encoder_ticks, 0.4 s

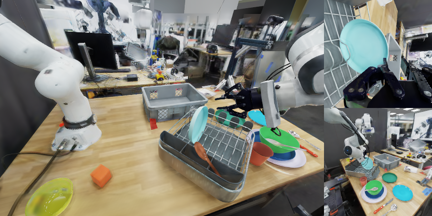R joints 15 11 0 -141 140 142 -57, 551 211 253, 66 59 -47, 50 13 86, 34. Camera 177 574 527, 80 -25 -55, -28 -96 3
2219,2170,2046,448,3638,3662,1401,34

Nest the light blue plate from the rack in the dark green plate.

2233,2219,2046,492,3662,3664,1385,34
